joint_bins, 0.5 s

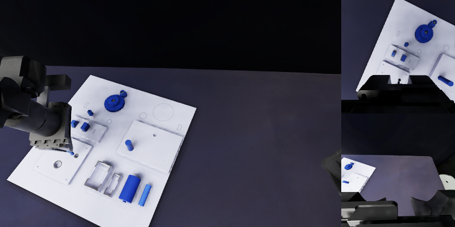R joints 1 72 72 -43 0 0, 332 -245 233, 74 2 -68, 2 -100 0, 73. L joints 5 117 92 -49 0 -1, 408 289 60, 27 3 -96, 11 -99 0, 9. Camera 225 9 538, 53 5 -85, 5 -100 -3

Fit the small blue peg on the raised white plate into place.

128 128 128 128 128 128 253 128 128 127 129 128 128 0
